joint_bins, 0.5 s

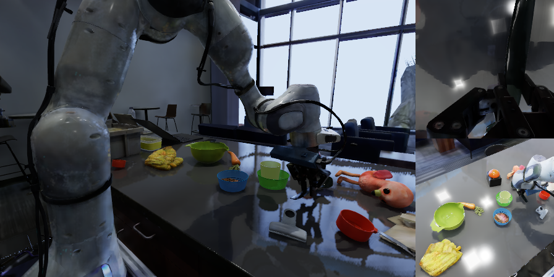R joints -13 22 -13 -120 15 153 -24, 565 -280 34, 18 -7 -98, 24 97 -2, 21. Camera -110 -447 345, 73 65 -21, 67 -75 -2

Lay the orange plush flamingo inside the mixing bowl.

128 128 128 128 128 128 128 137
